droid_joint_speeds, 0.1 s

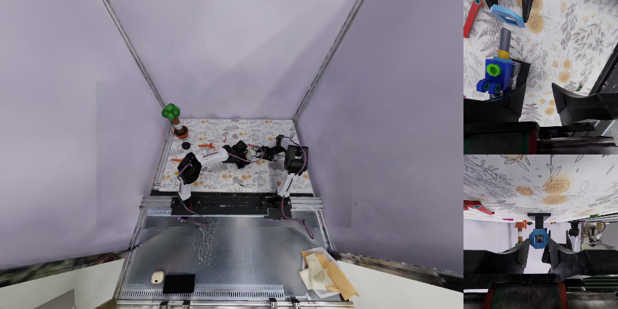R joints -6 114 73 -56 -44 82, 341 -199 78, 0 71 -71, -100 1 0, 46. L joints -53 113 86 -32 11 17, 268 -78 79, 17 -52 -84, -96 -29 -1, 60. Camera -175 -4 972, 50 0 -87, 1 -100 0

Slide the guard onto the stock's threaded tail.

[0.00, 0.00, -0.01, 0.02, -0.01, 0.00, 1.00, 0.00, 0.00, 0.00, 0.00, 0.00, 0.00, 0.31]
